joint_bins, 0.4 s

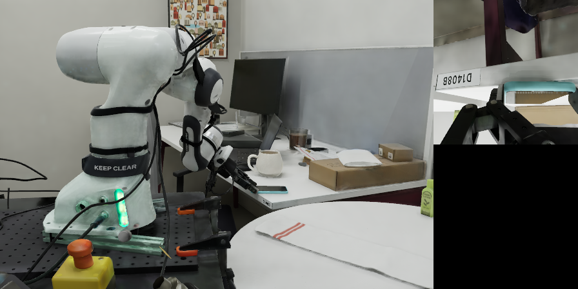R joints 61 86 17 -53 -90 117 129, 411 649 7, 80 -8 -60, 11 99 0, 72. Camera 118 -830 486, 9 98 -20, 100 -10 0

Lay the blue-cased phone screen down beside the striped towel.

120 92 130 84 129 127 134 90
